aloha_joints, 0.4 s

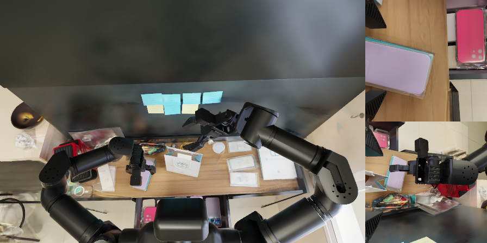R joints 38 -127 -60 -116 -93 34 42, 399 -18 401, 1 71 -71, 100 0 0, 87. L joints 77 124 60 -112 -17 -33 -66, 333 210 67, -3 -2 -100, 3 100 -2, 97. Camera 39 -24 1255, 46 1 -89, -1 -100 -2
[1.352, 2.170, 1.046, -1.953, -0.291, -0.569, -1.144, 0.90, 0.661, -2.216, -1.052, -2.019, -1.630, 0.586, 0.738, 0.81]

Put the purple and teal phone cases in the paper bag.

[1.322, 2.227, 1.024, -1.875, -0.340, -0.689, -1.086, 0.92, 0.661, -2.216, -1.052, -2.019, -1.630, 0.586, 0.738, 0.82]
